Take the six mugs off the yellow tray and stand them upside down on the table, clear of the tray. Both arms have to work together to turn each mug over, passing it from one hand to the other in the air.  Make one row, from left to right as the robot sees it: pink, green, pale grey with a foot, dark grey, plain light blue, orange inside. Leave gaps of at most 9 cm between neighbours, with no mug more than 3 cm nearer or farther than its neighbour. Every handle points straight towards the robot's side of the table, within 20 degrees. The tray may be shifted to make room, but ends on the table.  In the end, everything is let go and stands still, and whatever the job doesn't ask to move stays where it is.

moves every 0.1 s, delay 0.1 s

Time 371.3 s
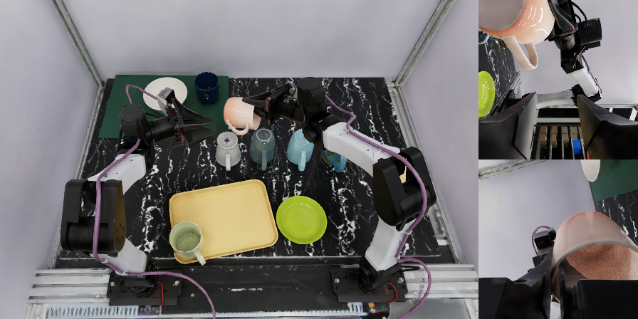C559 R501676408424524560507596472008 L481672383593501537500400501046

R492453494511496512493
R492456493510496511493
R492457493510496511493
R493459493510496510493
R494463493510496508493
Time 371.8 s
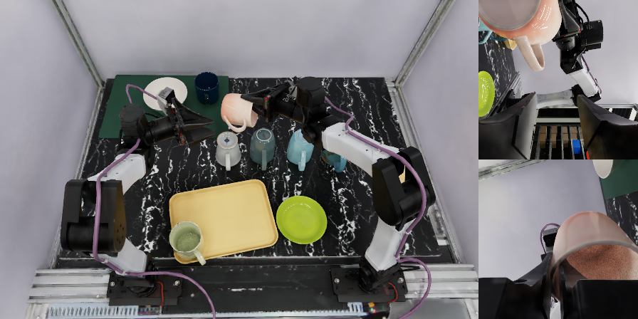C559 R500673408422518560502596474008 L481672383593501537500400501046

R495468494509497506493
R498474496507499504493
R500479498506500503493
R501483500504501502493
R502486500503501501493
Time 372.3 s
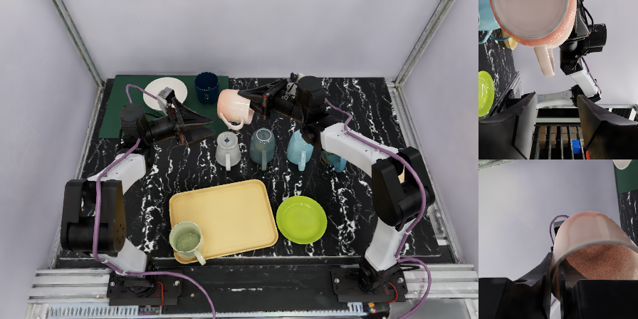C559 R498668406419511558498598478008 L481672383593501537500400502046

R502489500
R502494500
R502499501
R501505502
R501507503
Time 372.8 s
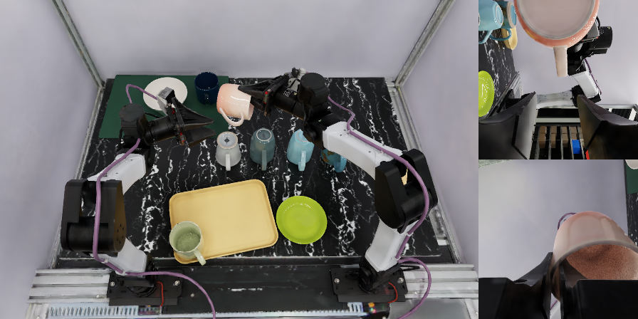C559 R498662406419507558496598482008 L481672383593501537500400502046

R501508503
R501507502
R501507502
R500507502
R500506501
R500505501
R500505501
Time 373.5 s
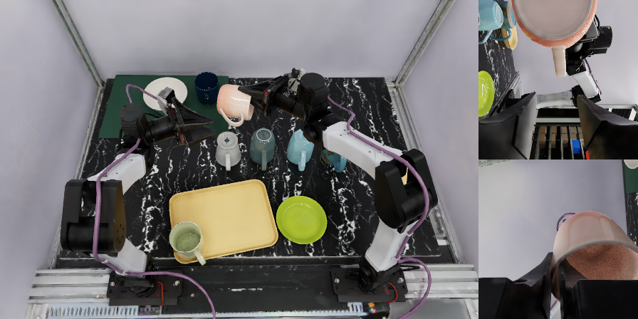C559 R498663406419508558496598481008 L481672383593501537500400502046

R500504501
R500503501
R500503501
R500503501
R500503501
R500503501
R500503501
R500503501
R500503501
R500503501
R500503501 L511499502497501501500
R500503501 L521497504494501501500
R500503501 L533497506493502502500
R500503501 L539500508493501502500
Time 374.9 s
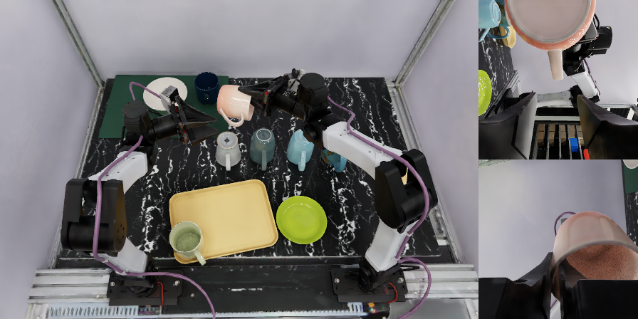C559 R498663406419508558496598481008 L484671384594502535501400504046

R500503501 L533504510494499502500
R500503501 L527507511495497502500
R500503500 L514506509497496501495
R499503500 L506503507499496501495
R499502500 L501501505500497501500
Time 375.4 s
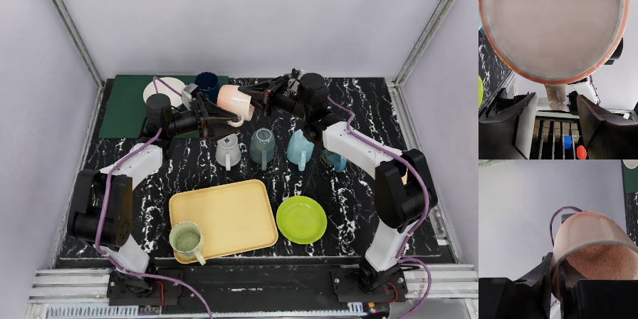C559 R498663406419508558496598481008 L496671386594505533502401510044

L500500503
L500499502
hold
hold
hold
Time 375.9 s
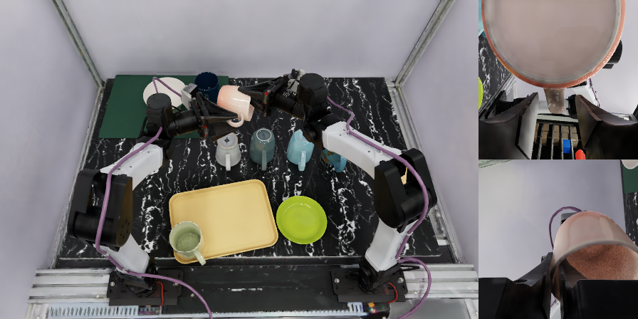C559 R498664406419509558496598481008 L496672387594506535502401511042

L500499500501500500460
L500499500501500500460
L500499499501500500470
L500499499501500500487
L500499499501500500487
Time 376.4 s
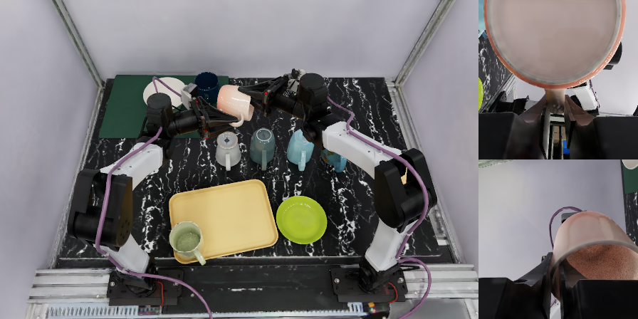C559 R498664406419508558496598481008 L496672387593506535503401511014

L500499499501500500487
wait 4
R500501500500500500528
R500501500500500500528
R500501500500500500525
R500505500 L500497499
R501506500 L500496499503501499490
R500506500 L500496499503501499490
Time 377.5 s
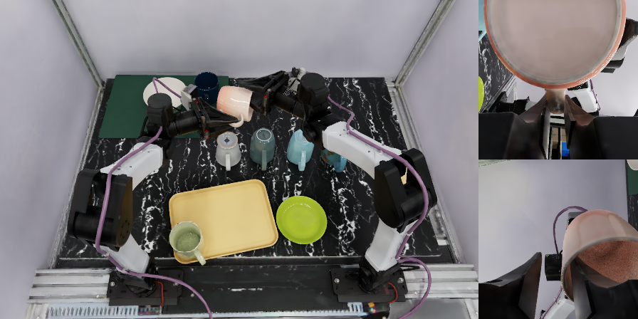C559 R498662406419506559495598483034 L496673387593508536503401513014

R500506500 L500496499503501499490
R509506497 L500496499503501499490
R519506494 L500496499503501499490
R533505486498500496500 L493501501503500501490
R545502477499500494500 L485506503503499504490
R543497457501498488500 L477515504504496509490
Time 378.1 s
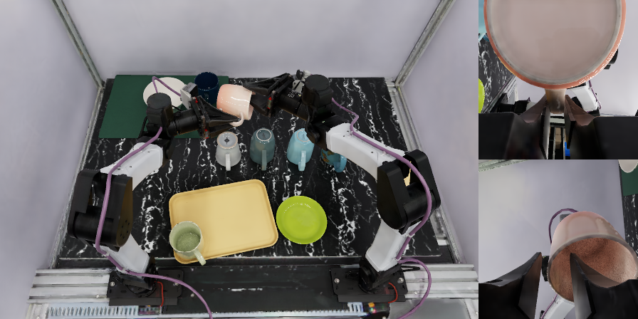C559 R503665406421509560496598480034 L496672387593506536503400509014

R536496441503495482500 L470522506504493513490
R516508428502491474500 L462529506505489519490
R501523422500489469500 L458531504508487524490
R483544425497488464500 L454535501509487530490
R472560428494487461500 L451540500509486534490
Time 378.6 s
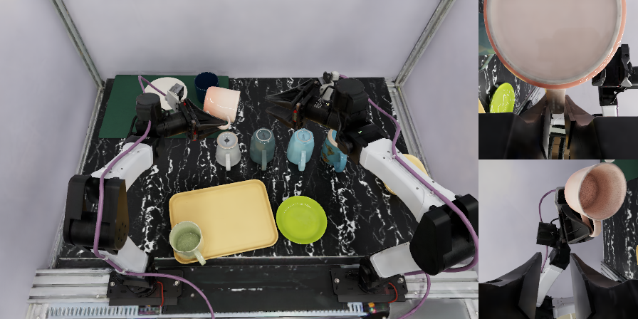C559 R514657386421519558516598489034 L485679390587518546520402502014

R466567436494488459500 L448546498506487538490
R466563444496489458500 L446548496505488540490
R465553451502490458500 L443546493503490542490
R464552457504491458500 L441543491503492543490
R467558461505492457500 L439539490501494543490
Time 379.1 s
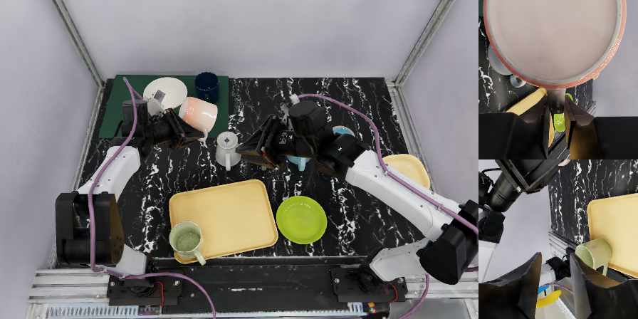C559 R497672359426553542557582496034 L468694390565547560559419499014

R472559463506493456500 L437536489500495544490
R477558465509493456500 L435533488499497544490
R480555466511493456500 L434530488498498544490
R484553466512492457500 L434526487497499543490
R486552467513492457500 L434525487496499542490
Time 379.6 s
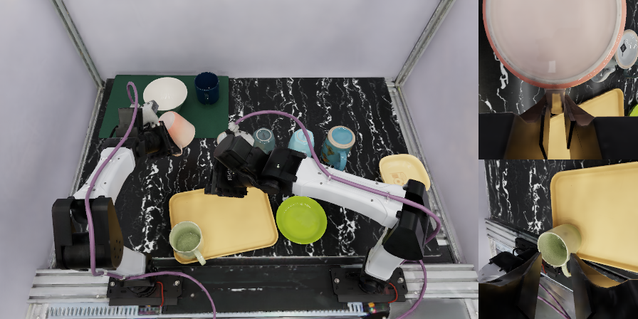C559 R479689341449577539586549515034 L449709387532572561591458502014

R491550470513492461500 L440528488495499537490
R496546472514493464500 L446532488494499532490
R505539479512494469500 L460535488494498523490
R508530485512496474500 L471536490494498516490
R513519494509498481500 L481526494496497509490
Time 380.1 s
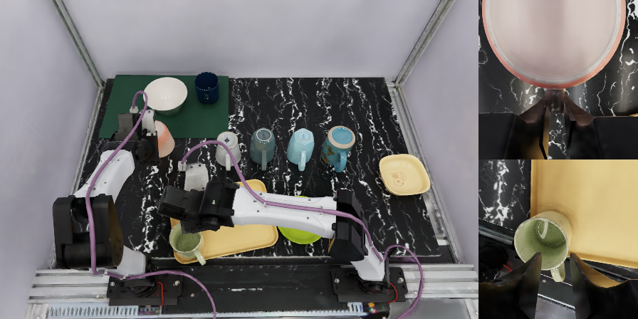C559 R469704327472585545594514531034 L433719384504581558600494501014

R516511501507500486500 L486514497498497505490
R517507504505500489500 L489506499499497503490
R514505505504501492500 L491503499499497502490
R511505504503500493500 L492504497498497501490
R510505504503500493500 L492505495498496501490
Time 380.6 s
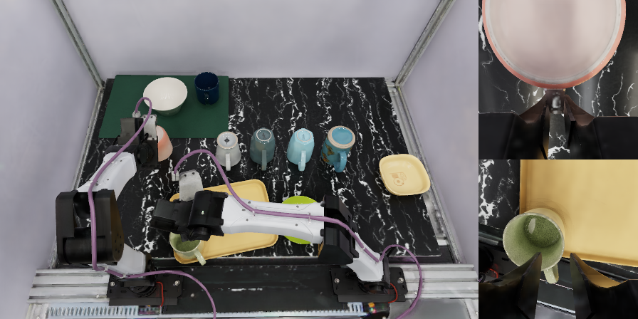C559 R470706326479585548594505532034 L431722384501582558600499499014

R509505503503500494500 L493505495497497501490
R506505502502500495500 L495505495497497501490
R504505501501500497500 L498504496
R502503499 L500503497
L501502497
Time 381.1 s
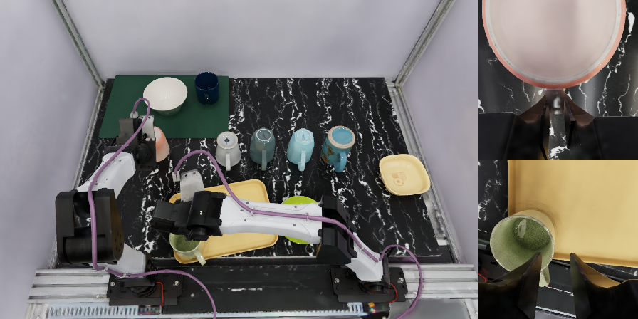C559 R472707327484585551595499532034 L429723384498582557600501502014

L501502497
L501501497
L501500498
hold
hold
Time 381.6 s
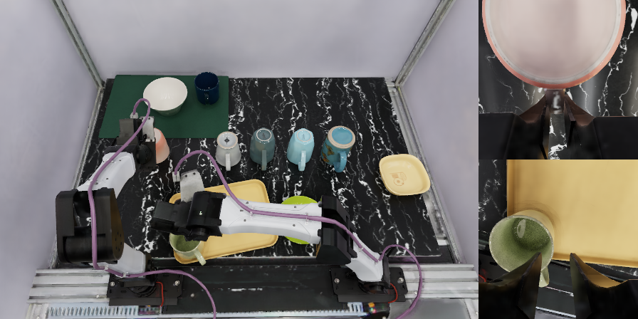C559 R472708327484585551595498532034 L429724383498583556600501503014

hold
L501499502
L501499502
L501499501
L501498502
L501499501
R496508503 L501503501
R492516506 L501507501
R491527507 L501513501
R492537507 L501518501
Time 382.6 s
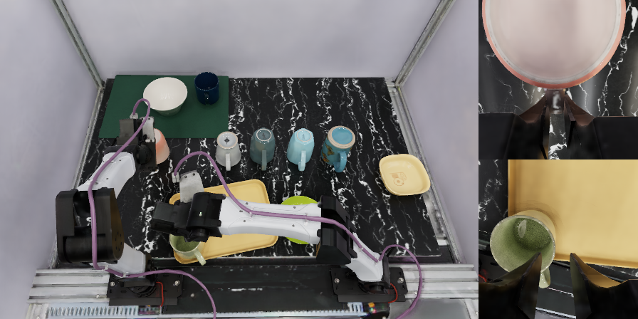C559 R471709327483584551595499532034 L429724383498583555600500503014

R495542506 L501520501
R495540505 L500518502
R494531505 L500513504503501500490
R493524505 L500510505504501500490
R493515505500500502495 L500509502
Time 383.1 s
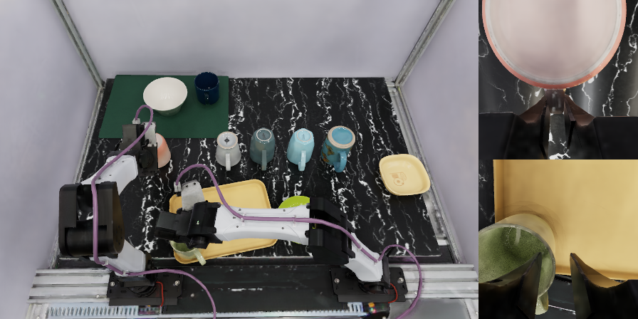C559 R472721327485585551594497533034 L429730383498583555600500503014

R495510504500500501495 L500508500
R496507504 L500507499
R499507504 L500506498
R500507504 L500506497
R500507504 L500506497
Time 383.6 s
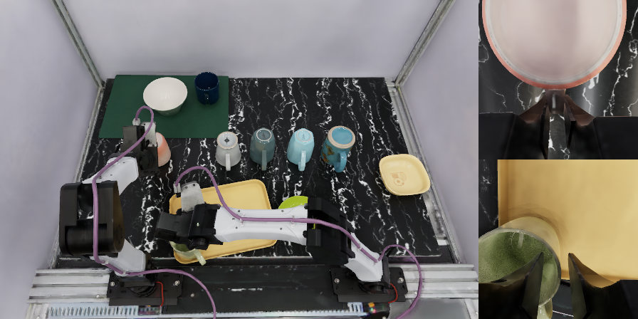C559 R470723327483584551594499533030 L429731384498582557600500503014

R500507503 L500505496
R500505503 L500505496
R500502502499500500470 L500504495497500500535
R500499501499500501470 L500504495497500500535
R499498500499500501481 L500504495497500500532
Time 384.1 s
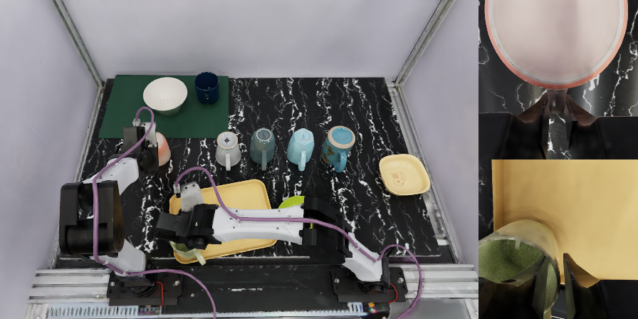C559 R470725328484585551594498533013 L428731384498581558600501503030

R499498499499500501494 L500503495
R499498499499500501494 L500502496
R499498499499500501494 L500502496
R499498499 L500502496
R499498499 L500495493
